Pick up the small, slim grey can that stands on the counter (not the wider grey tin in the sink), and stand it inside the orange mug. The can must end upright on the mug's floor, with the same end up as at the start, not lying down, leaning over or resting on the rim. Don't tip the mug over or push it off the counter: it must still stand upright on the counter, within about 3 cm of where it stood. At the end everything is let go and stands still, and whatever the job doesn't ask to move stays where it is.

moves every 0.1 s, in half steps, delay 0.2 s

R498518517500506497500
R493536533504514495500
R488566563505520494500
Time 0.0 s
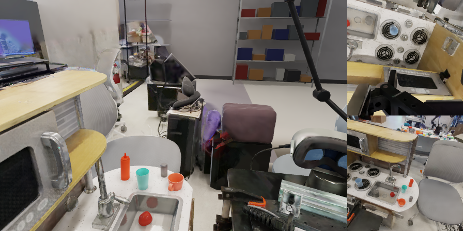C521 R513483332481595477518480404088e641421314

R481588587507524492500
R479610610508524491494
R475622622508526491494
R475626628508524491493
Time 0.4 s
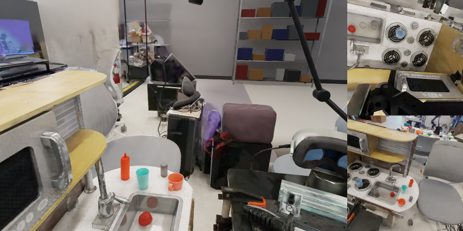C521 R512492339482596479509480402087e637420314

R476628629510524490500
R477628631510522490495
R477628634510520490500
R477628634510518490495
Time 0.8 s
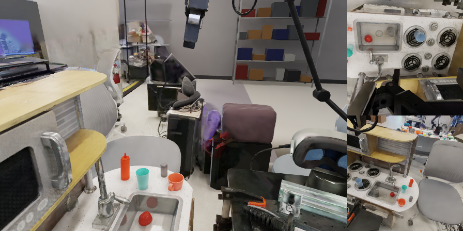C521 R509510356484597483495482402079e625418317

R474626636508518491500
R468622636508520491495
R465622635507520492500
R462626635507520492494
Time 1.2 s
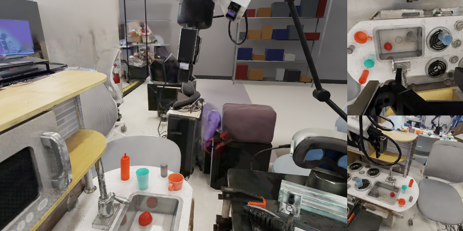C521 R508532376488599489481487403073e606419322

R461628636507520492500
R461632636507520492494
R459634637507520492500
R458636636507520492495
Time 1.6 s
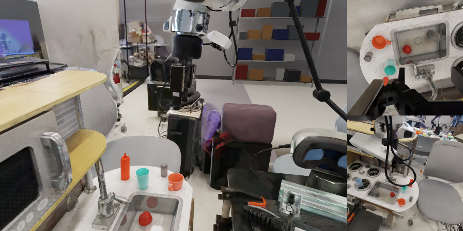C521 R505550393492599493469491405067e587425328

R457638634507520492500
R453642629507520492494
R449646625507520492500
R445650618508520494494
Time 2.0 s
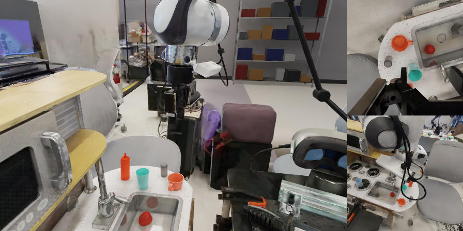C521 R503570410496600496459495409062e569439337

R443654612508522494500
R442644595506518498500
R441630581503512500500
R445604563502508503500
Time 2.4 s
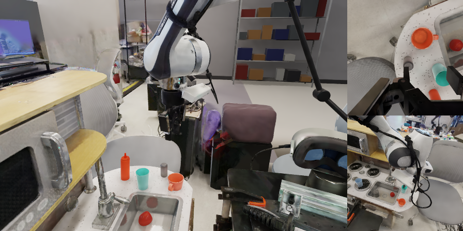C521 R500591424501600499451500413056e557456346

R449582549501504504500
R454558535501504504500
R458544524501504504500
R466526518501504504500
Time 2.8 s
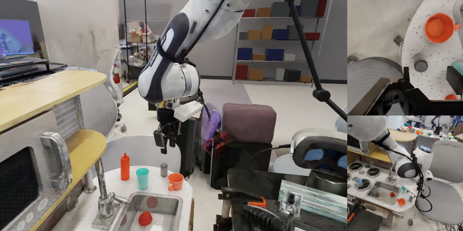C521 R496604429502600500450501414056e551470351

R473514514499504506500
R477504510499504506500
R482500509498504504500
R483500508498504504500
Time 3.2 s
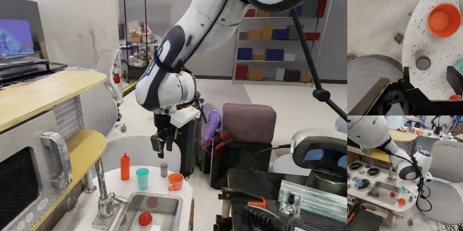C521 R493608431502600501450502414056e550476353

R485500507498504504500
R489502506
R494502502
hold
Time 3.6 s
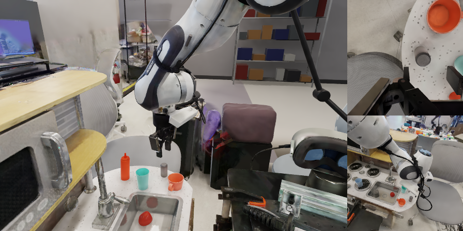C521 R492608432500600501449501414056e550476353

hold
hold
hold
hold
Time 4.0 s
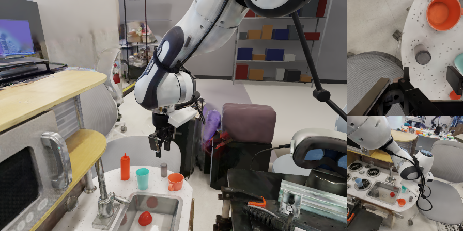C521 R491609432500600500448500415056e550477354

R503520498
R503536498
R504548499
R502540503
R500536507
R497530510
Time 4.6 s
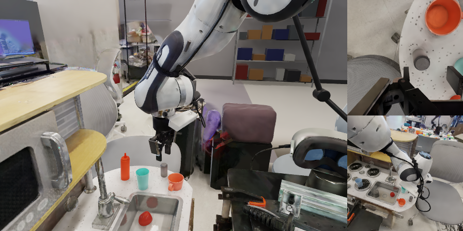C521 R492613431501600498448499415056e550480354

R495526509
R493524510505500504500
R493524510505500504500
R495524509505500504500
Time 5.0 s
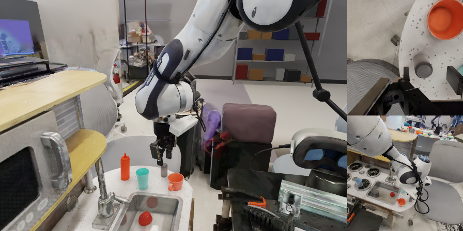C521 R493617430502600498448499415056e550483355

R496524511
R496520511
R496514511
R496508511
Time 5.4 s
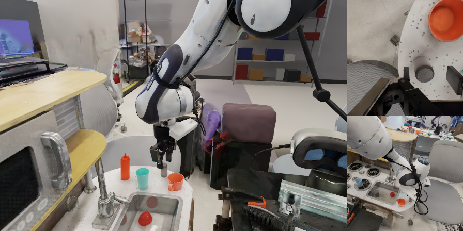C521 R493620430502600498448499415056e549485356

R495502509
R495500509
R495500509
R498502507
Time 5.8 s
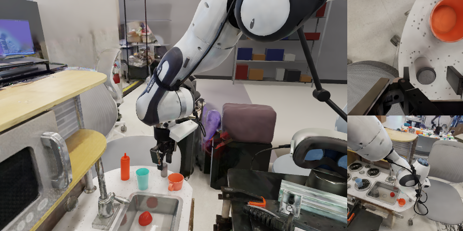C521 R493621431501600498448499415056e549486356

R500502503
hold
hold
hold
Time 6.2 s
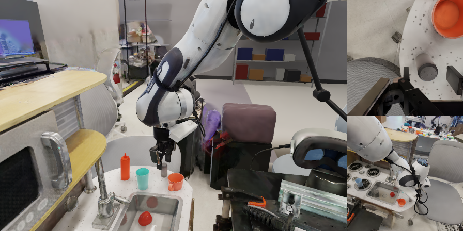C521 R492621432500600500448500415056e549486356

hold
R502498499500500500460
R502498499500500500460
R502498499500500500460
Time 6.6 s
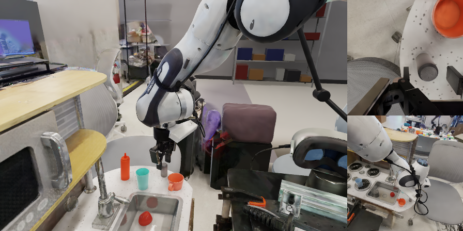C521 R492621432500600500448500415053e549486356

R502498499500500500460
R502498499500500500468
R502498499499500498473
R503490498499498498473
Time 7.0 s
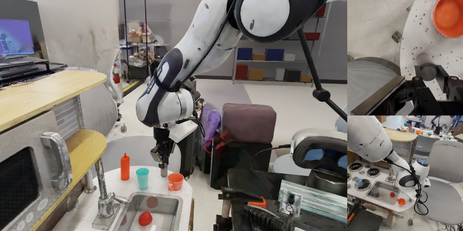C521 R492621432500600500448500415027e549486356

R503480498499498498473
R503464498
R503448498
R508424494
R515408486
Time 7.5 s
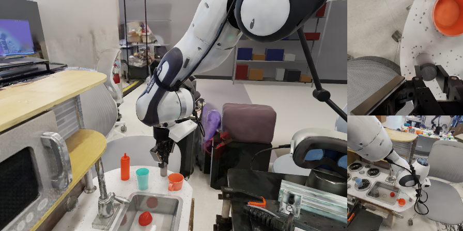C521 R491620432499600501448500415027e550484356

R534412462
R549422439498498494490
R565446420497496492490
R573464411500496493490
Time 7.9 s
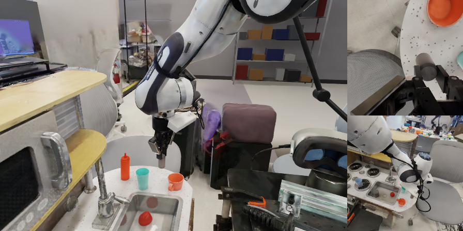C521 R490611432497600501447499416027e550478354

R569480419501496494490
R562488430501496494490
R549492445
R537496459
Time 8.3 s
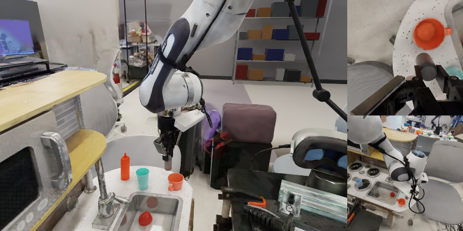C521 R498608421500600500446500416027e551468350

R523492475
R516490485
R510486490
R505484491
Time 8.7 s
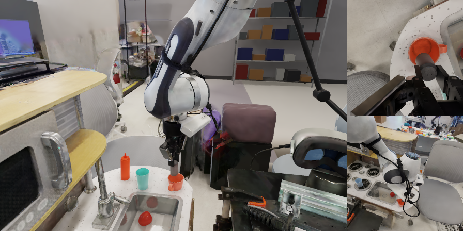C521 R502609417501600500446501416027e552465348

R504484492
R504484492
R504486492
R504490495
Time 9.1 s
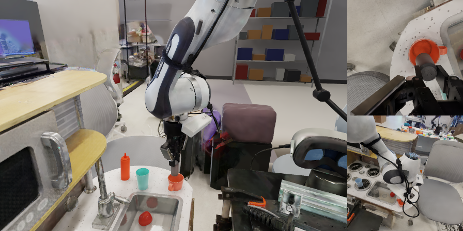C521 R502609417501600500447500415027e552464347

R503494498
hold
R502502503
R502504506
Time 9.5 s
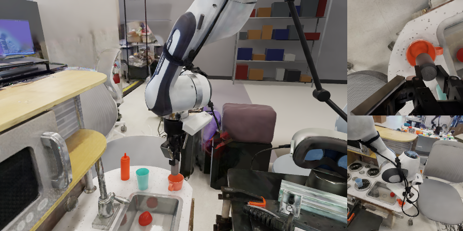C521 R502607415500600500448500415027e552463347

R501504504
R499504506
R498504504
R498504501
